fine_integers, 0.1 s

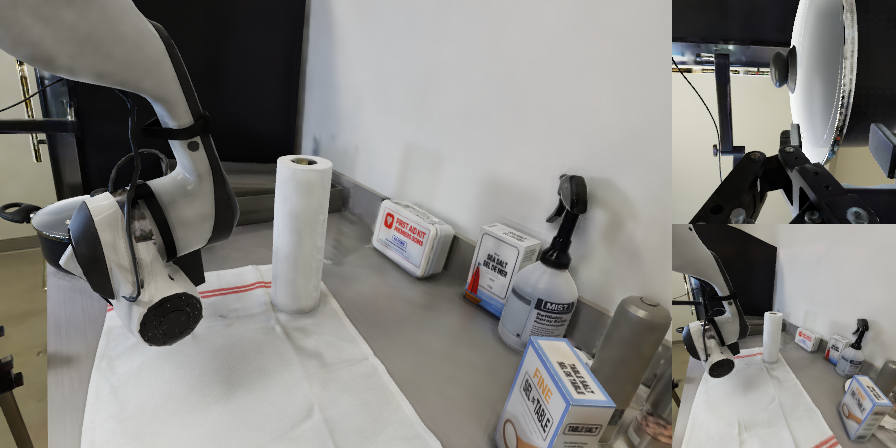R 371 186 124, -10 99 -11, 6 -10 -99, 54. Camera 337 -531 448, 54 75 -39, 83 -55 9
37116,18626,12406,-16750,-1239,414,5371

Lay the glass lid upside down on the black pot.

38080,18239,11498,-15915,-197,-41,5410
